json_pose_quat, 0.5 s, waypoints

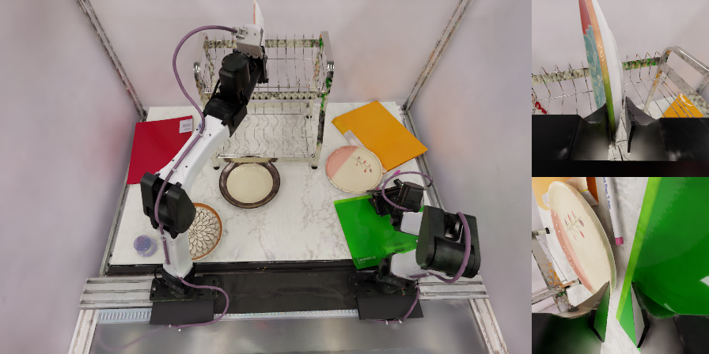R 300 -328 27, 76 -1 -65, -63 -26 -73, 27. L 531 54 438, 95 -30 7, -31 -95 3, 13. Camera -185 47 970, 52 0 -85, -2 -100 -1
{"right": {"position": [0.300, -0.328, 0.027], "rotation": [0.250, -0.719, 0.554, -0.336], "gripper": 0.027}, "left": {"position": [0.531, 0.054, 0.438], "rotation": [0.124, 0.676, -0.095, 0.720], "gripper": 0.013}}

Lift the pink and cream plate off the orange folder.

{"right": {"position": [0.330, -0.322, 0.023], "rotation": [0.257, -0.714, 0.537, -0.367], "gripper": 0.018}, "left": {"position": [0.520, 0.057, 0.428], "rotation": [0.110, 0.663, -0.116, 0.731], "gripper": 0.000}}
